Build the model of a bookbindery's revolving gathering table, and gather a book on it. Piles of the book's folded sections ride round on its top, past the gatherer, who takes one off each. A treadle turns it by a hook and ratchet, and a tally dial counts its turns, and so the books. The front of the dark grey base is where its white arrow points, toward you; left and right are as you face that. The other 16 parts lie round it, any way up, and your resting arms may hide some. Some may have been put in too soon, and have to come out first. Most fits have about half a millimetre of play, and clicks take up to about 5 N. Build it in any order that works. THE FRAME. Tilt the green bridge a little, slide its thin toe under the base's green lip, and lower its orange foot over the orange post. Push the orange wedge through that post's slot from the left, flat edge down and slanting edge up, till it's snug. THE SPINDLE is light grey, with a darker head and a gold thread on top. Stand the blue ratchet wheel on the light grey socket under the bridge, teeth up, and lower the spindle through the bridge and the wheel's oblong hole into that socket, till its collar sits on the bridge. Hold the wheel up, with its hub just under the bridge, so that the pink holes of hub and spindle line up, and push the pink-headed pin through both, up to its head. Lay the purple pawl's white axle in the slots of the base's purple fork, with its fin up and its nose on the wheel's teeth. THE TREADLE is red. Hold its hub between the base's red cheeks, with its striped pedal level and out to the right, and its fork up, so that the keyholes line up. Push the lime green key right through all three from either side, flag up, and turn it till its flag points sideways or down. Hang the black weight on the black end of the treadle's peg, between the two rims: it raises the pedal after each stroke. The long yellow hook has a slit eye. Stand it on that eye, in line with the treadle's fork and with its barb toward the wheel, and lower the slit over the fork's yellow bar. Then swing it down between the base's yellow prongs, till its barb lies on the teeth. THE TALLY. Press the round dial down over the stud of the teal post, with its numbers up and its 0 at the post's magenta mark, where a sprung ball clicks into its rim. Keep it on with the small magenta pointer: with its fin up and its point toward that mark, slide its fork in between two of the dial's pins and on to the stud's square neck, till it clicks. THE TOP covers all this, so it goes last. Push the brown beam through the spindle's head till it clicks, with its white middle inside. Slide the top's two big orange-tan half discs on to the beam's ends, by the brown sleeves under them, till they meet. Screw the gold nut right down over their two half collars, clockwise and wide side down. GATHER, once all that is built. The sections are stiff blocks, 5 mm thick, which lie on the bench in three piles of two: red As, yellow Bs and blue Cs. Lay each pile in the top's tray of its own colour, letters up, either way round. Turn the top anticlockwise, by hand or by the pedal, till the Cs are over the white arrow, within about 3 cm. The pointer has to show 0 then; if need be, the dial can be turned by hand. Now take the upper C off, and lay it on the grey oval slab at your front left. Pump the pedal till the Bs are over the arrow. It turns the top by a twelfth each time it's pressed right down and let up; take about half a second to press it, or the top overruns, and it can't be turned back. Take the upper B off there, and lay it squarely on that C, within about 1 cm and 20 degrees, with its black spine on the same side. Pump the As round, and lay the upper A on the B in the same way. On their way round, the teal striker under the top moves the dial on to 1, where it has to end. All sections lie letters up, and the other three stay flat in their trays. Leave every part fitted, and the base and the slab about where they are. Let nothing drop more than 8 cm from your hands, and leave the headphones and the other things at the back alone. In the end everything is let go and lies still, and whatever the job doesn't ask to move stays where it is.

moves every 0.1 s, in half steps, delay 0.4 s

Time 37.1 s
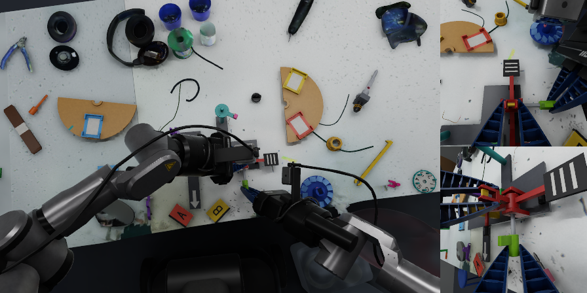C580 R521710258435563543572570506015e607624197 L521701275570572505508500400018e426633230

hold
hold
hold
hold
hold
hold
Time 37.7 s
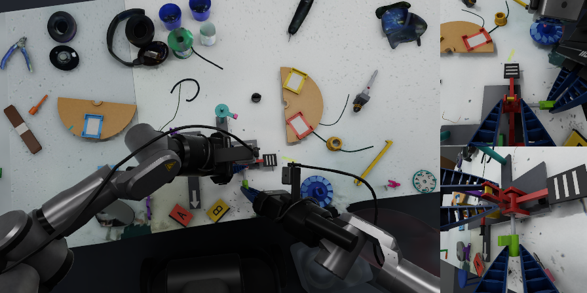C580 R521710258435563543572570506015e607624197 L521701275570572505508500400026e426633230

L490492499
L482484499
L478482500
L480482501
L478480500
L480482501
L480482501
L478480498
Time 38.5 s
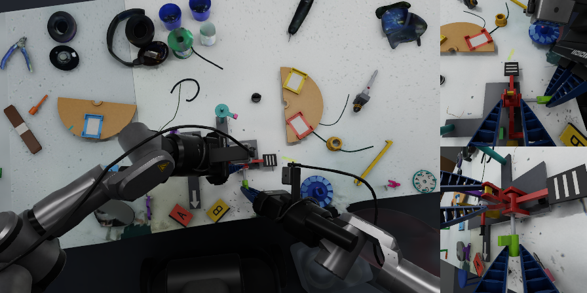C580 R521710258435563543572570506015e607624197 L518698275570572505508500400026e423632230

L478482498
L488490501
L494498502
hold
hold
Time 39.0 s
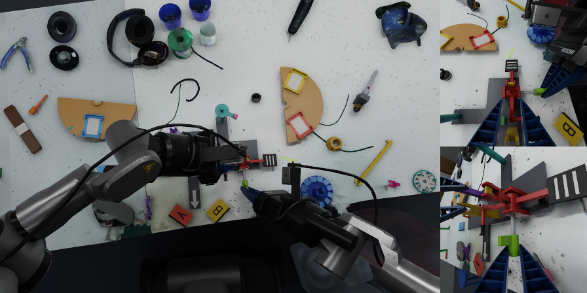C580 R521710258435563543572570506015e608623197 L513693275570572505508500400026e418630229

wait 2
R500500504 L490492499
R499500508 L482484499
R499500510 L478482498
R499500508 L480482499
R499500508 L484486499
R499500508 L486486499
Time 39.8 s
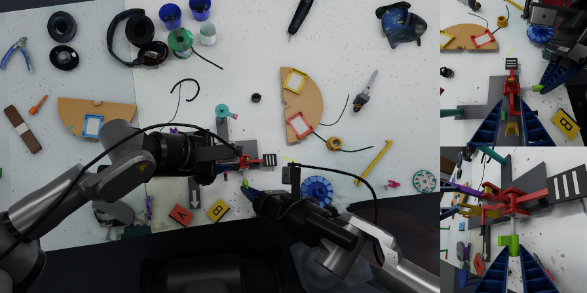C580 R521710258435563542572570506015e608623197 L511691275570572505508500400026e415629229

R499500508 L484488499
R500500506 L486488499
R500500506 L488488499
R500500506 L490490499
R500500506 L490492499
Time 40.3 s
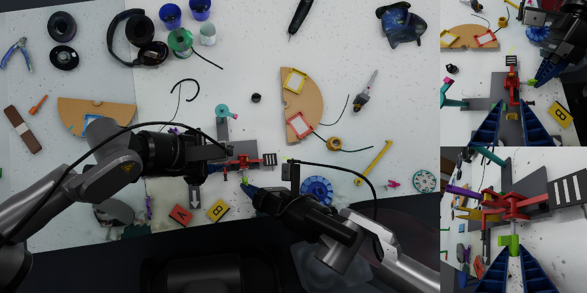C580 R521710260435563542572570506015e607624199 L507687274570572505508500400026e411627228

R500500504 L492492499
R500500504 L492492499
R500500504 L492492499
L494496500
R500500506
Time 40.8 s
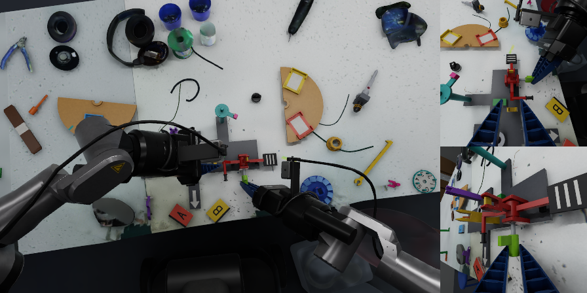C580 R520710261435563542572570506015e607624200 L504685274570572505508500400026e408626227

R499500508
R499500510
R499500510
R499500508
R499500508
